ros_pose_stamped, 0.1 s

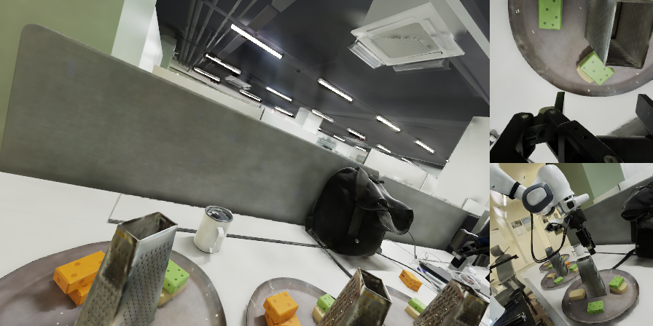R 463 -333 214, 10 -12 -99, 70 72 -2, 75. Camera 312 513 346, 88 -45 -16, -37 -86 36
pose: {position: {x: 0.4629, y: -0.3333, z: 0.2138}, orientation: {x: 0.375, y: 0.924, z: -0.038, w: 0.067}}
gripper: {position: 0.0751}

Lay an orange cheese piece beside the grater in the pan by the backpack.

pose: {position: {x: 0.4980, y: -0.3763, z: 0.1971}, orientation: {x: 0.360, y: 0.928, z: -0.037, w: 0.093}}
gripper: {position: 0.0746}
